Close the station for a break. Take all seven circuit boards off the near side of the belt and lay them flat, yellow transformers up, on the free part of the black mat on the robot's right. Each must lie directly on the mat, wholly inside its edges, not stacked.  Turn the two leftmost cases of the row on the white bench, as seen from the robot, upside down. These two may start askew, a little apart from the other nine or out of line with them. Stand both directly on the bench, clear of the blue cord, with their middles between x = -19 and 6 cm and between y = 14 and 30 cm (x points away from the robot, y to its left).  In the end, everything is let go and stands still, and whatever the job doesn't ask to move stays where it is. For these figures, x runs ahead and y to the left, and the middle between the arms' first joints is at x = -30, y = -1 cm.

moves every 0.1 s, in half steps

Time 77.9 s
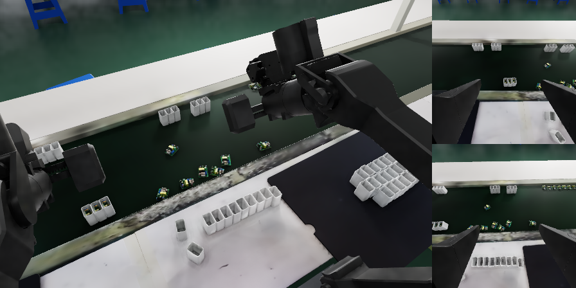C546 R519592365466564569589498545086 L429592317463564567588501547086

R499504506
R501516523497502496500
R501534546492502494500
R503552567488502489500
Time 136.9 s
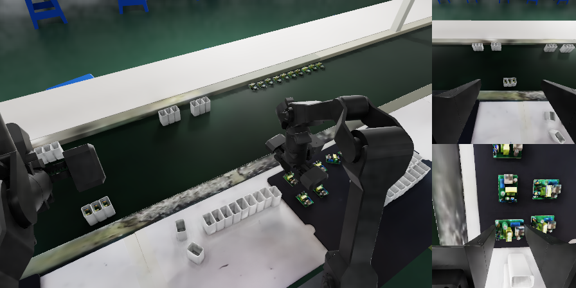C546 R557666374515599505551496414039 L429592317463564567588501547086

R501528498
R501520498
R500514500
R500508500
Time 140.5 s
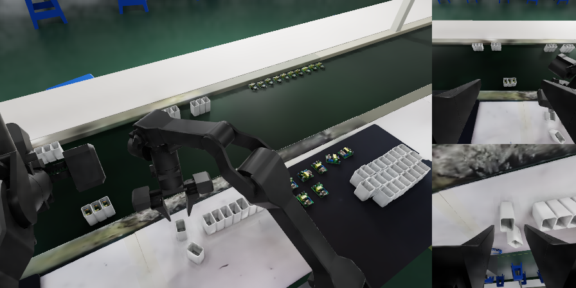C546 R477658336513594467596497529043 L429592317463564567588501547086

R501528489
R501528489
R504528488
R502520492
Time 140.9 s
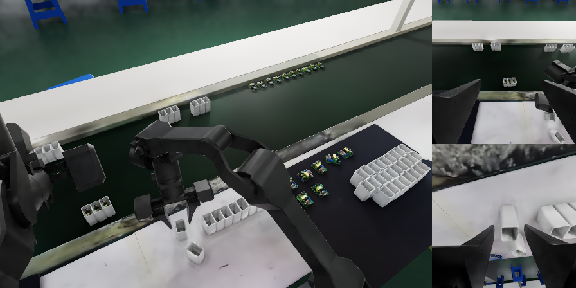C546 R478664334513594468595497530043 L429592317463564567588501547086

R502512496
R499504497500502500473
R498502499500502500473
R500500500500502500488
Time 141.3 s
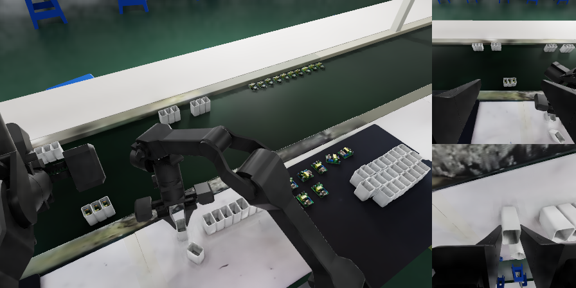C546 R478665334513594468596497529021 L429592317463564567588501547086

hold
hold
hold
R500480500500500500505
R501460498
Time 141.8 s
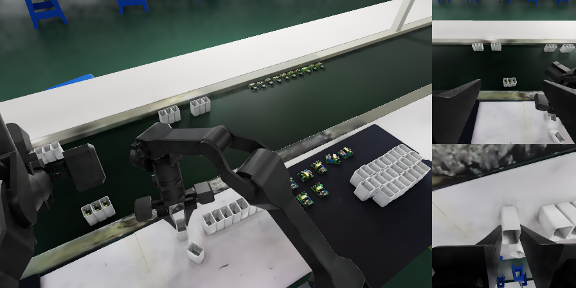C546 R478663334513594468596497529021 L429592317463564567588501547086

R487434491
R476420481
R483448484
R496482495
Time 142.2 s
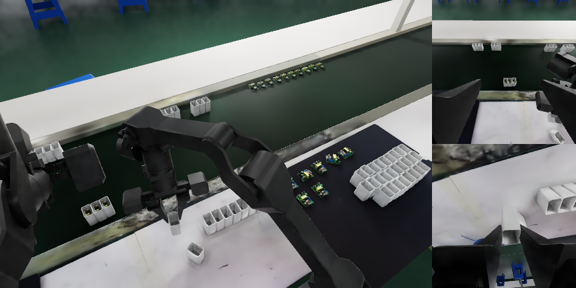C546 R475651331513594468596497529021 L429592317463564567588501547086

hold
hold
hold
hold
R493498496504492514500 L504508500498498490463
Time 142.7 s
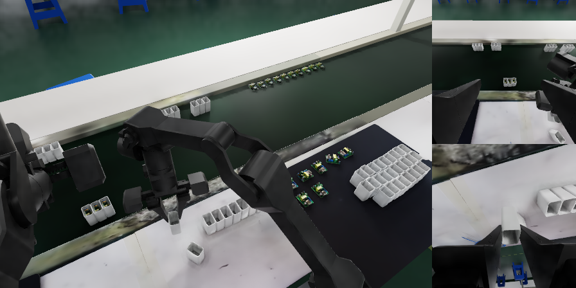C546 R475651331512594468596498529021 L430592317464565567588500547078

R487496491511484526500 L510516498495494479463
R483494489514480533500 L513520498493492474477
R484494487517482532500 L513520498493492476500
R486494488517482532500 L514520499494492477506
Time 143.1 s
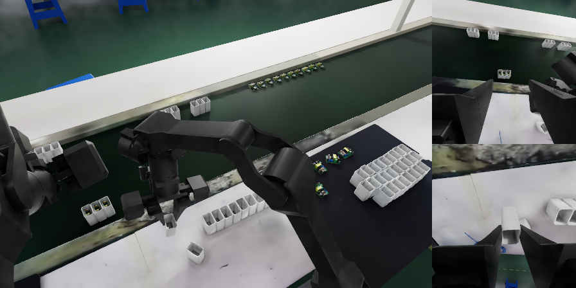C546 R472650329495597478590514541021 L432596317471573562584488552049

R486492488517480532500 L514518499494490477500
R485492490517480532500 L512518499493490476500
R483492489517480532500 L512518499493490476500
R484492487518480530500 L514520499493490476500
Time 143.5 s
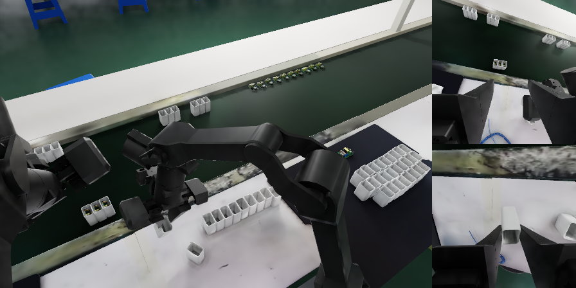C546 R469649327476596488579527555021 L435600317480580557577478559048

R486490488518480530500 L513520498492488477500
R486488488519482528500 L513520498492488477500
R486490488519482528500 L512518499492488477500
R486488488521482529500 L514518499492488477500
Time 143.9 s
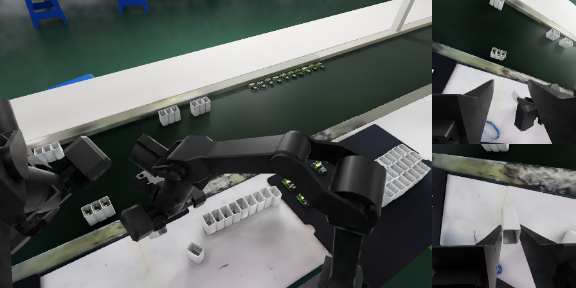C546 R466647324458591496565533568021 L437603316488586550568470567048

R486488488521480529500 L514520499492488477500
R487488491523482528500 L513520498489488478500
R488488489523482528500 L512518499489488478500
R488488489523482528500 L512518499491488479500
